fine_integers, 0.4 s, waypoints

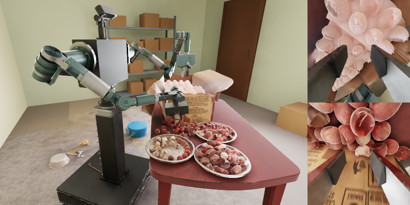R 453 163 58, -1 50 -87, -95 -27 -15, 43. L 450 374 327, 0 0 -100, -58 -82 0, 40. Camera 672 -925 578, -32 88 -34, 94 34 0
45314,16252,5844,-21727,15834,4323,4276,45030,37382,32653,29941,-9504,-43,4017

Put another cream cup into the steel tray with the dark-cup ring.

45264,16651,4951,-21785,15879,4179,4128,45032,37364,32663,29939,-9506,-38,4008
